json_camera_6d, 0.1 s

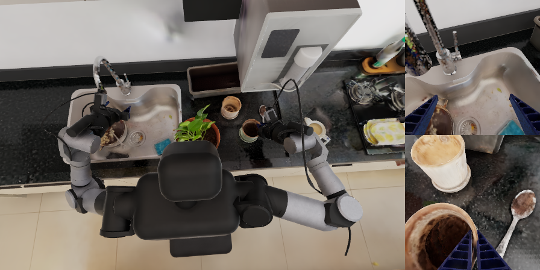R 284 -56 1039, -39 -34 85, 87 -44 22, 8. L -388 -140 946, 18 -59 78, 98 21 -6, 103. Camera 1058, 0 -31 -95
{"right": {"position": [0.284, -0.056, 1.039], "rotation": [-0.295, -0.832, -0.470, 0.873, -0.435, 0.222], "gripper": 0.008}, "left": {"position": [-0.388, -0.140, 0.946], "rotation": [0.133, -0.775, -0.618, 0.975, 0.213, -0.058], "gripper": 0.103}}

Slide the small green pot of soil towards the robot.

{"right": {"position": [0.283, -0.054, 1.040], "rotation": [-0.295, -0.828, -0.477, 0.873, -0.437, 0.219], "gripper": 0.000}, "left": {"position": [-0.388, -0.140, 0.946], "rotation": [0.133, -0.775, -0.618, 0.975, 0.213, -0.058], "gripper": 0.103}}
